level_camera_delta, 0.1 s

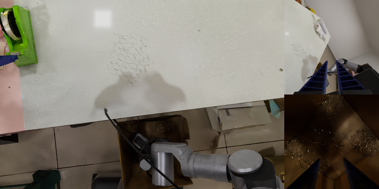R 84 1146 -111, -5 100 7, 60 -2 80, 56. L -267 608 136, 97 0 25, 11 -91 -41, 22. Camera 849, 2 100 9, 100 -2 0

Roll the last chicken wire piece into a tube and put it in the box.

R500490499500500500499 L500500500500500500501
